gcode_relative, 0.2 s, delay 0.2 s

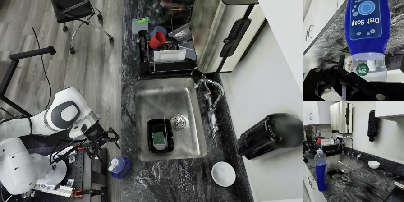R 350 7 201, 40 -66 -64, 86 51 1, 88. Camera 515 -189 1085, 5 45 -89, 99 -12 -1

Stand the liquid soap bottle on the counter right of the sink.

G91 G1 X3.9 Y-7.6 Z-1.5
